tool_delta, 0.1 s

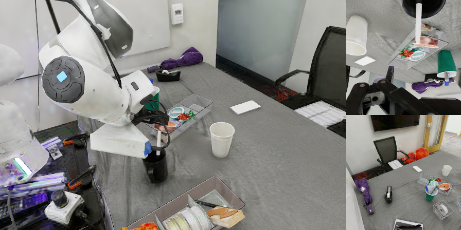R -93 376 521, 23 72 65, -95 1 32, 88. Camera 617, -4 57 82, 100 6 0

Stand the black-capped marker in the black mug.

R499503494499500501501
